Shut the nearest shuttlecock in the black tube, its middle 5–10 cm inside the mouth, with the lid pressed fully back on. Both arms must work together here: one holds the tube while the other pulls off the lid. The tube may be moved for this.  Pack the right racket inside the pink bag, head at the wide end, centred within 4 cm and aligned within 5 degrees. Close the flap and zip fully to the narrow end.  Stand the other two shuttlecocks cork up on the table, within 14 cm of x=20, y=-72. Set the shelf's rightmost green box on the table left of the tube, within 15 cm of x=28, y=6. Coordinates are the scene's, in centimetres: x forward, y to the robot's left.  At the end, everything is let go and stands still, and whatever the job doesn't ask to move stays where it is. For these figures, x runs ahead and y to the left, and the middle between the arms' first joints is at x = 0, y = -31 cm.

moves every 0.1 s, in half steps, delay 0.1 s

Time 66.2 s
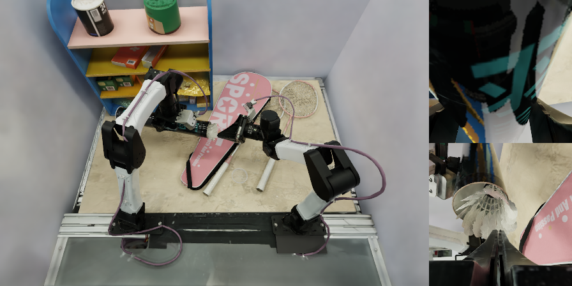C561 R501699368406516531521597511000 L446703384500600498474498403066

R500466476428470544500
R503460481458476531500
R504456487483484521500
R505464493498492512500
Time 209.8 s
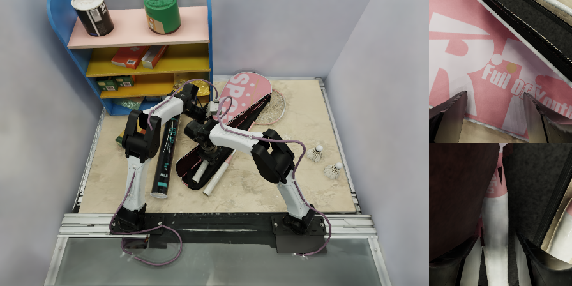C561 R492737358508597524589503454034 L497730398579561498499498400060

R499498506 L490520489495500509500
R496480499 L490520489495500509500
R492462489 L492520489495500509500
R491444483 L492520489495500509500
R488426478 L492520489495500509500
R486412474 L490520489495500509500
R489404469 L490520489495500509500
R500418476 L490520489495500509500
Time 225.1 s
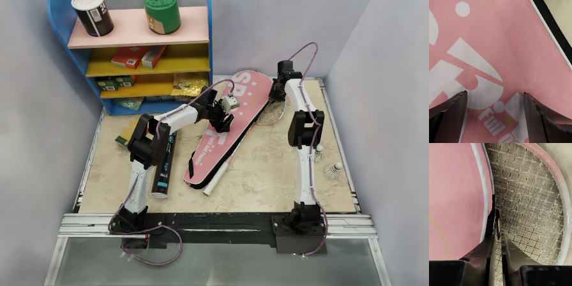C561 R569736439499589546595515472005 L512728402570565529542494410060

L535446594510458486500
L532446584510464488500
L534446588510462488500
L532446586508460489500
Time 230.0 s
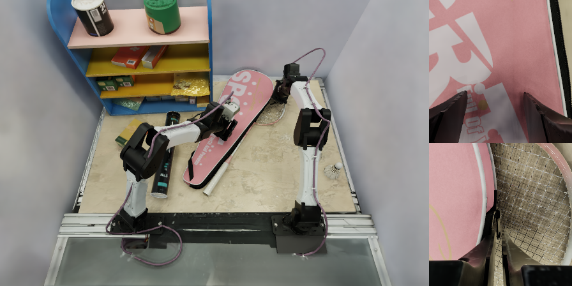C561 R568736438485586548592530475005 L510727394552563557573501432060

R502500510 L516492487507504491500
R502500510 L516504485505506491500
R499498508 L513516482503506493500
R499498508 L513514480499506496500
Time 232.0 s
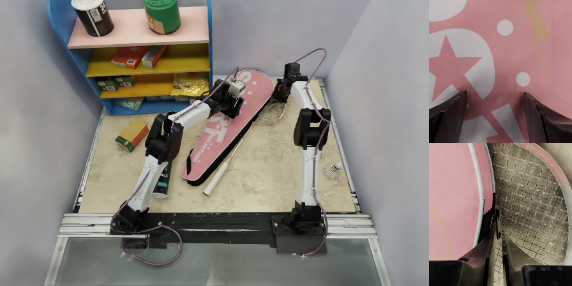C561 R569736439486585550591531472006 L520728424556561556574495433060

R499502496 L506480525503506493500
R499502494 L504490515503506493500
R499502494 L501498508503506495500
R499502494 L499504504501506496500
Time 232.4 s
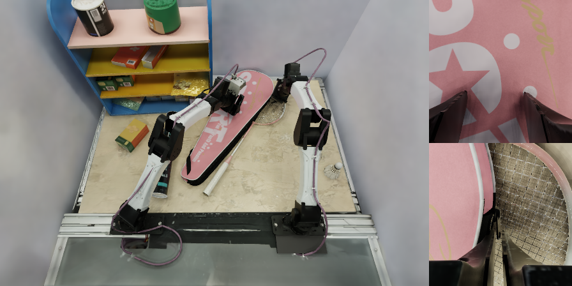C561 R569736439486585550591531472006 L521728427557560557574494432060

R499502494 L499508504501506496500
R499502494 L496512501502506498500
R499502494 L495518497
R499502494 L493524493
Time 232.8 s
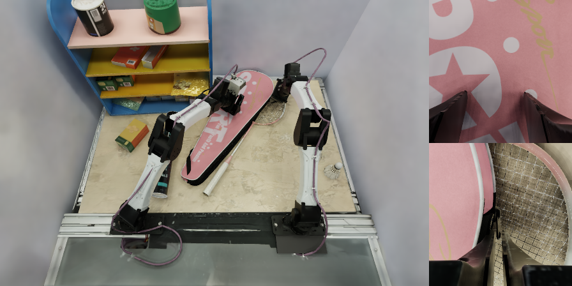C561 R569736440486585550591531472006 L522728428559557557573494432060

R499502494 L488530488496504503500
R499502496 L484530488493502505500
R499502496 L482530487491502507500
R499502496 L480530487491500507500
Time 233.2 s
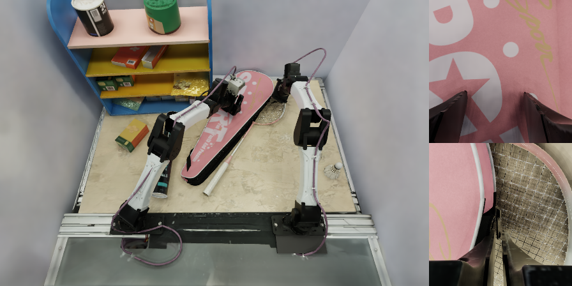C561 R569736439486585550591531473006 L523728429561553558572494431060

R499502496 L480530487491500507500
R499502496 L480530487489500508500
R499500496 L479530485489502510500
R499502496 L479530485489502510500
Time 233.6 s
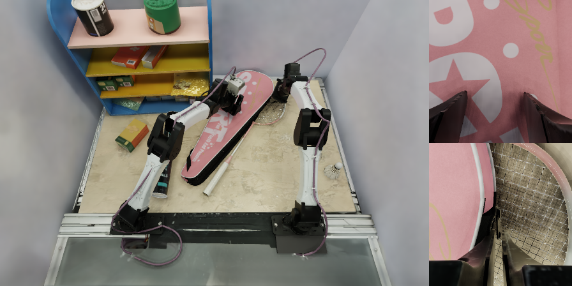C561 R569736439486585550591531473006 L523728429561553559572494431060

R499502496 L479530485489502510500
R499502496 L481528485489502510500
R499502496 L483528484489502510500
R499502496 L483528484489502510500
R499502496 L483528484489502510500
R499500496 L484526486489502510500
R499502496 L484526486489502508500
R499500496 L484526486489502508500
R499502496 L484526486489502508500
R499502496 L485526484489502510500
L485526484489502510500
L487526484489502508500
L487526484489502508500
L487526484491502507500
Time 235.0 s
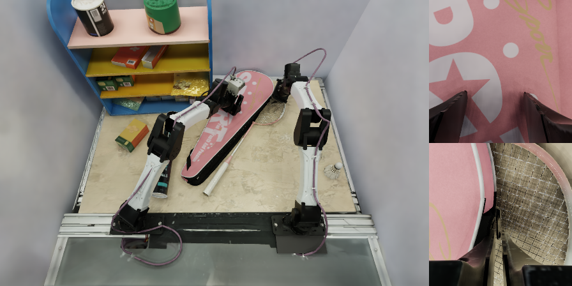C561 R569736439486585550591531473006 L523728429561553559572494431060

L487524484491502507500
L487524484491502507500
L487524484489502508500
L487526484489502508500
R497500492 L487524482489502508500
R494500489 L485522480491502507500
R492500487 L482520477489502508500
R492498487 L480520475489500508500
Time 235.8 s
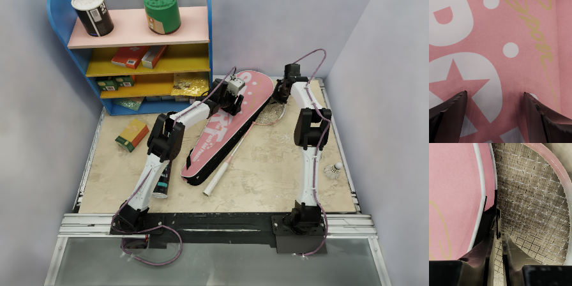C561 R568736438485585550591532473006 L523728428562553559571494430060

R490498487 L479518473489500508500
R488498486 L479518471489500508500
R490500489 L480516475489500508500
R491498495 L482516478489500508500
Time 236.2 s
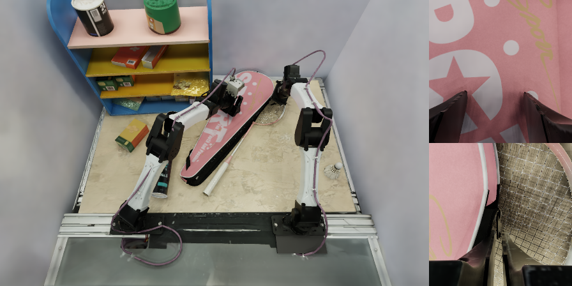C561 R567736436485585550591532474006 L522728427562553558571494430060

R494498501 L485516482491500507500
R496498503 L485516482491500507500
R496498503 L485516482491500507500
R496498503 L483516482491500507500
R496498503 L485516482491500507500
R496498503 L485516482489500508500
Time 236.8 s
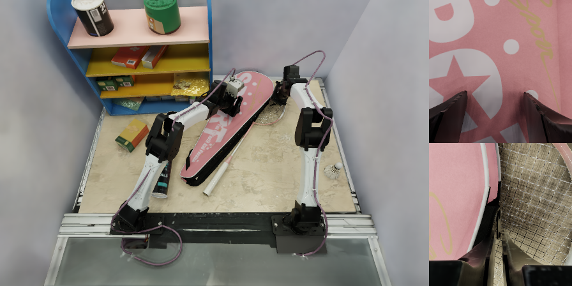C561 R567736436484585550591532474006 L522728427562553558571494430060

R494498503 L485516482489500508500
R494498503 L485516482489500508500
R496498503 L485516482489500508500
R496498503 L485516482491500507500
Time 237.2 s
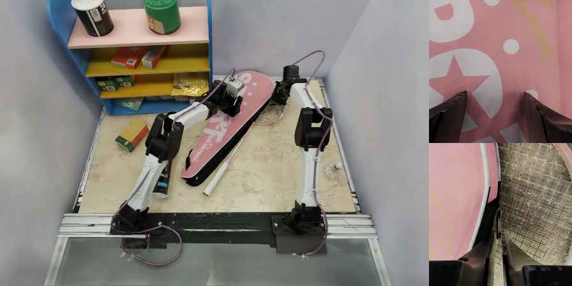C561 R567736436486586550591531473006 L522728427562553558571494430060

R496498503 L485516482491500507500
R496498503 L485516482489500508500
R496498503 L485516482489500508500
R496498503 L485516482489500508500
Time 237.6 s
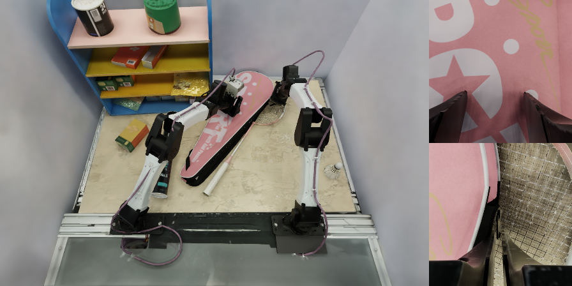C561 R567736436486586549591530472006 L522728427562553558571494430060

R498498502 L485516482489500508500
R498498502 L485516482489500508500
R501498508 L485516482489500508500
R504498514 L485516482489500508500
R507498517 L485516482489500508500
R512498526 L485516482491500507500
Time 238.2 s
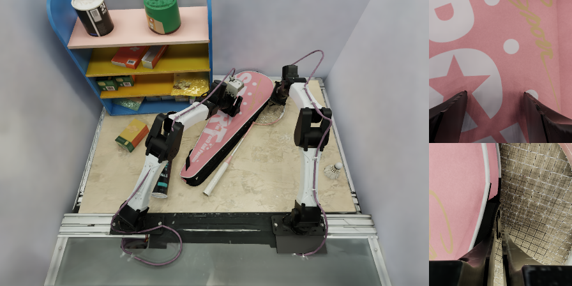C561 R567736435486587548591530472006 L521728427562553559571494430060

R514500524506500501514 L485518482491500507500
R514500524508500501507 L485518482491500507500
R516500522508500501505 L485518484491500507500
R520500521508498501500 L485518484491500507500
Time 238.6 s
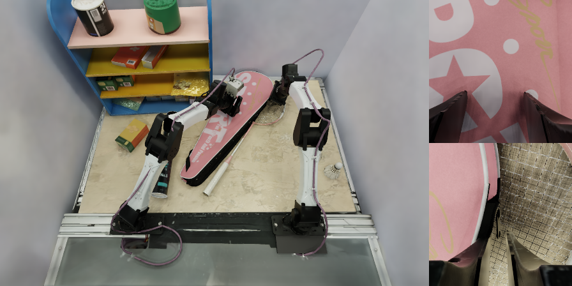C561 R566736435486587546591530471014 L521728427561553559572494430060

R524490512508498501500 L485516484491500507500
R531482503508498501500 L485516484491502507500
R538474494509500503519 L487516484491502507500
R538466484509500507519 L487516484491502507500
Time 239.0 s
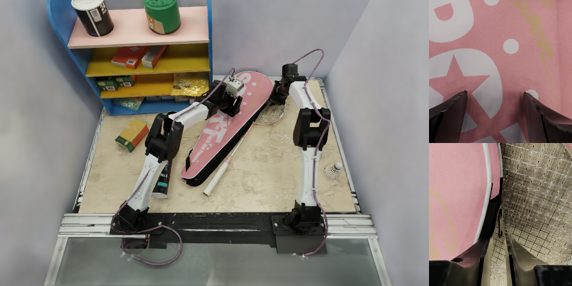C561 R566736435485587546591531472014 L521728427561553559572494430060

R536462486513500518515 L487516482491502507500
R531466493515502532500 L487516484491500507500
R525464506521502541500 L487516484491502507500
R522464509524504549500 L487516484491502507500
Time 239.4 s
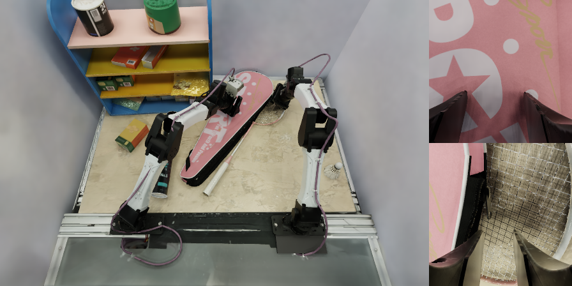C561 R568735429474586545586542469030 L521728427561553559572494430060

R516464510524502551500 L485516484491500507500
R511464506524502551500 L487516484491502507500
R509464507524502551500 L487516484491502507500
R507464505525502553500 L487516484491502507500
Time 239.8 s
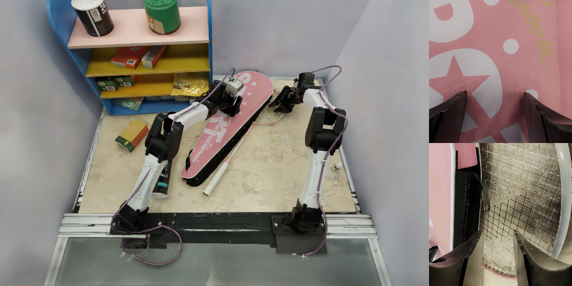C561 R569734428459577549574560468030 L521728427561553559572494430060

R507462503523500553500 L487516484491502507500
R509462503525500553500 L489516483491502507500
R510460500525500553500 L487516484491502507500
R510460500527502552500 L489516483491502507500
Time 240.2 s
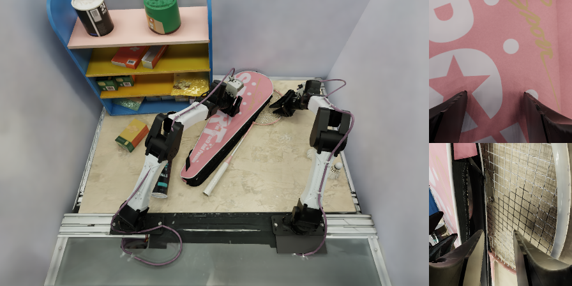C561 R568734426443563552555577467030 L521728427561553559572494430060

R511460506526500536500 L487516484491502507500
R512460510524498523500 L489516483491502507500
R515460516524498508500 L487516484491502507500
R516468512521498505500 L487516484491502507500
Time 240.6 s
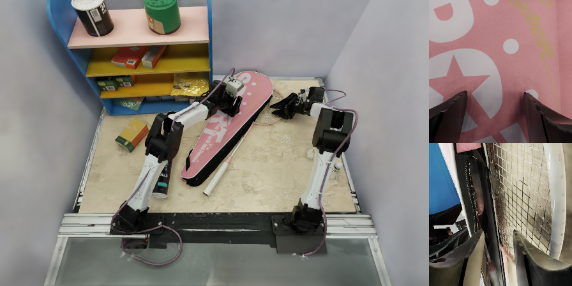C561 R567732425434551555539586468030 L521728427561553559572494430060

R518474509520498501500 L487516484491500507500
R519478507518498499500 L487516484491502507500
R517480505516498499500 L487516484491502507500
R515484506512500498500 L487516484491500507500
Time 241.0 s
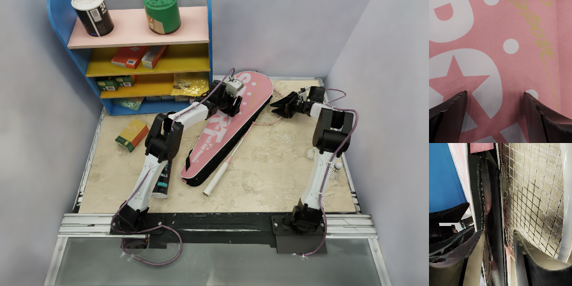C561 R567730426432547557537588471030 L521728427561553559572494430060

R511486504510500496500 L487516484491502507500
R502488502508498497500 L487516484491502507500
R498490500506498497500 L485516484491500507500
R498494500 L489516483491502507500
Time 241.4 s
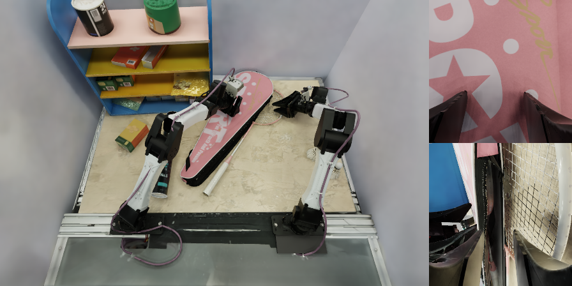C561 R569728427433544559537589475030 L521728427561553559572494430060

L489516483491502507500
R498504500 L487516484491500507500
R498506498 L487516484491500507500
R500506500 L487516484491500507500
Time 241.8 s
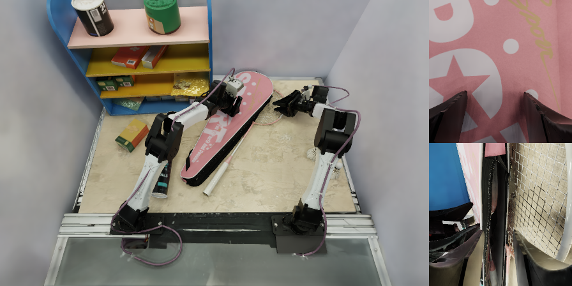C561 R569728427433544559538590477030 L521728427561553559572494430060

R500506500 L485516484491500507500
R502506500 L485516484491500507500
R500504500 L485516484491500507500
R502504500 L485516484491500507500
R500504500 L485516484491500507500
R487504508 L485516484491500507500
R474502514 L485516484491500507500
R463500522 L485516484491500507500
R454500530 L485516484491500507500
R457500533 L485516484491500507500
R466502538 L487516484491500507500
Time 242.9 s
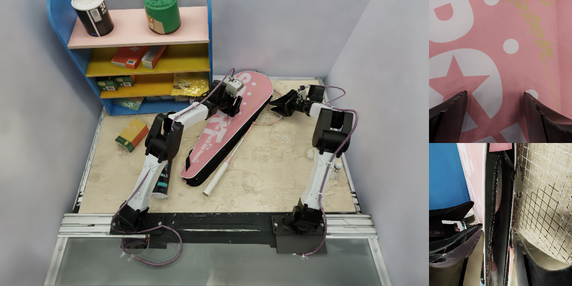C561 R564728427431544558538589477030 L521728427561553559572494430060

R474506539500506500500 L487516484491500507500
R478514538498506500500 L487516484491500507500
R477520534498506500500 L486516486491500507500
R476528530496506501500 L486516486491500507500
